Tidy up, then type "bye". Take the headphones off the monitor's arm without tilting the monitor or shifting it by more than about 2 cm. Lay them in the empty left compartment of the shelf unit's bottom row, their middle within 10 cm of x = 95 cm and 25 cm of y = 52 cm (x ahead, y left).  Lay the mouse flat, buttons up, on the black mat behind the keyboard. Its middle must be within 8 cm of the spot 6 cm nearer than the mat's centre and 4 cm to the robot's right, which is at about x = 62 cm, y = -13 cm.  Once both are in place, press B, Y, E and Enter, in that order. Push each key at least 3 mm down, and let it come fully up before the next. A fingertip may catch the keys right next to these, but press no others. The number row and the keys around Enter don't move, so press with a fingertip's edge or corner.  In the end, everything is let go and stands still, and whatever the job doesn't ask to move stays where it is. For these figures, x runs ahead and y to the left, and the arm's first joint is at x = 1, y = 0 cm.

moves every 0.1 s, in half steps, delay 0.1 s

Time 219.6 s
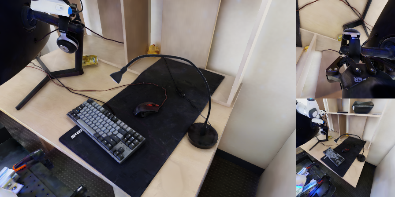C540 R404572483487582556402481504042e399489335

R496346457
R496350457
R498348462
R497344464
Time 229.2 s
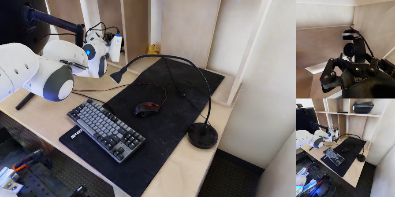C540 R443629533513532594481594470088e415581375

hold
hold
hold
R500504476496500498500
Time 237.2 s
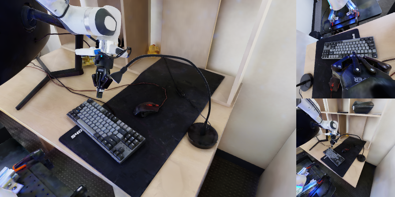C540 R448628403483580443431531565000e416506353

R499500496
R499500496
R499498496
hold
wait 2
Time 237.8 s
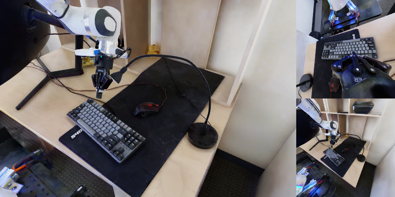C540 R448629403483580442430531564000e416506353

hold
hold
hold
hold
hold
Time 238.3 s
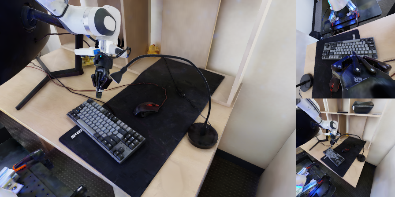C540 R448628403483580443430531564000e416505353

R501504501
R503504503
R494514484
R486522467
R474534442
R468538426
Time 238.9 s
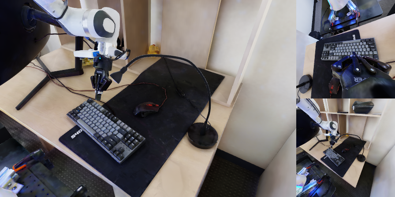C540 R446630400483580443430531564000e416504352

R464538416
R475524436
R477518442
R483516448
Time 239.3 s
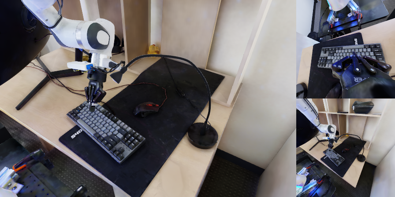C540 R441636390482580442429530564000e414501349

R489510461
R496516474
R503520489
R507524496
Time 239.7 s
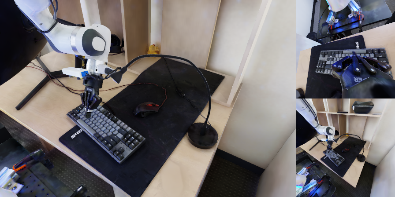C540 R438639384482580443429530564000e414499347

R510526499
R511528503
R511530503
R513532505
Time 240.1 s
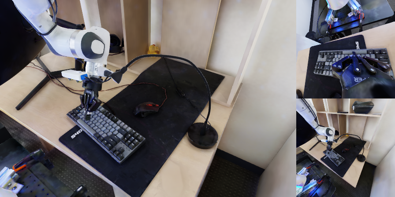C540 R438641384482581444429529564000e414500347

R513534505
R513532505
R513530505
R514530506
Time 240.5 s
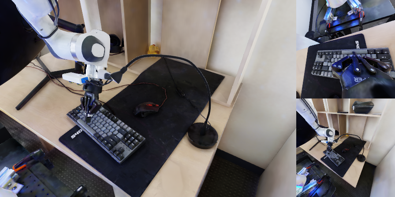C540 R437644384482581444429529564000e414501349

R514530506
R514526506
R514520506
R515516508
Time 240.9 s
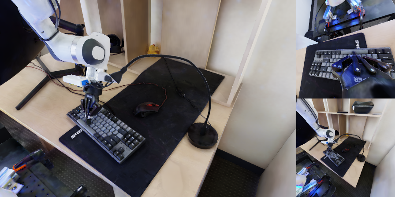C540 R437647383482581444429529564000e415502350

R515514508
R515514508
R515514508
R515514508
R514514506
R511514506
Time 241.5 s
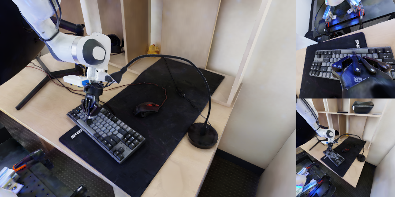C540 R438647384482581444429530564000e415502350

R511514506
R510514505
R510514505
R510514505
R510514505
R511514506
R510514505
R510514505
R510514505
R510466505
R511418506
R523420517
